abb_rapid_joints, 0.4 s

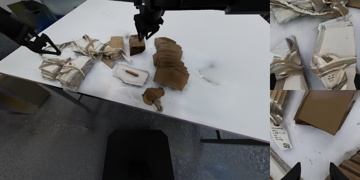R joints -98 18 100 -89 -104 -40 63, 634 -13 124, 26 15 -95, 50 -87 0, 36. L joints 86 -76 -83 101 90 -8 -70, 541 377 137, 35 -22 -91, -54 -84 0, 100. Torso joints 92. Base. Camera 217 25 355, 50 0 -87, 0 -100 0
T_ROB_R: MoveAbsJ [-98.0,17.7,99.5,-88.9,-104.0,-40.0,63.5], vmax, fine, tool0;
T_ROB_R: g_MoveTo 35.6;
T_ROB_L: MoveAbsJ [86.0,-76.3,-82.6,100.9,90.0,-7.8,-69.5], vmax, fine, tool0;
T_ROB_L: g_MoveTo 99.6;
Set_torso [91.5];
Set_base [0.0,0.0,0.0];

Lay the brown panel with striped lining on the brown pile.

T_ROB_R: MoveAbsJ [-98.8,26.7,99.5,-102.4,-101.2,-29.5,61.9], vmax, fine, tool0;
T_ROB_R: g_MoveTo 36.1;
T_ROB_L: MoveAbsJ [86.3,-78.8,-82.3,97.7,90.7,-12.2,-70.2], vmax, fine, tool0;
T_ROB_L: g_MoveTo 100.0;
